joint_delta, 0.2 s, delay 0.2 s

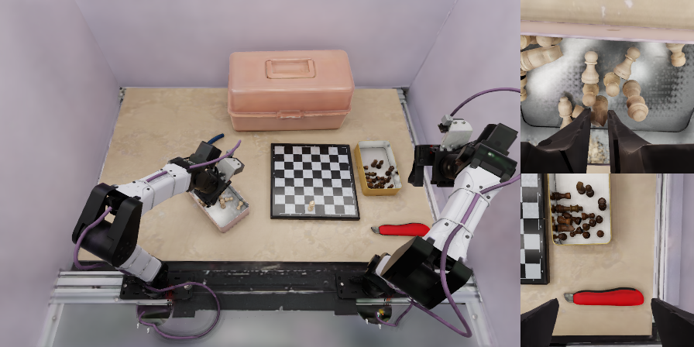R joints -39 70 74 -65 -21 -33, 233 -433 225, 57 0 -82, 0 -100 0, 89. L joints -27 89 50 -32 5 18, 261 163 39, 25 -24 -94, -72 -69 -1, 17. Camera -162 13 956, 49 0 -87, -1 -100 0

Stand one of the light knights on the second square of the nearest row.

L472479586395488469491
